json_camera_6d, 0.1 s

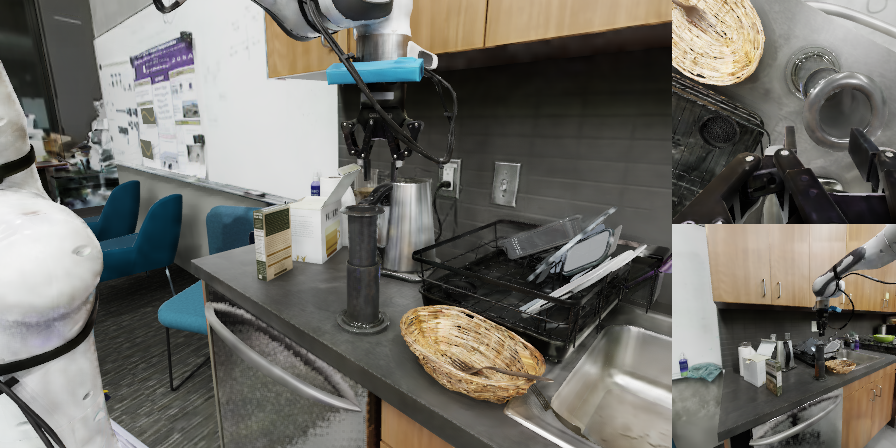R 77 -84 672, 1 96 27, -93 -9 36, 45. Camera 388, -1 -96 -27
{"arm": {"position": [0.077, -0.084, 0.672], "rotation": [-0.375, 0.249, -0.893, -0.927, -0.091, 0.363], "gripper": 0.045}}

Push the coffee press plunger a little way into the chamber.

{"done": true}
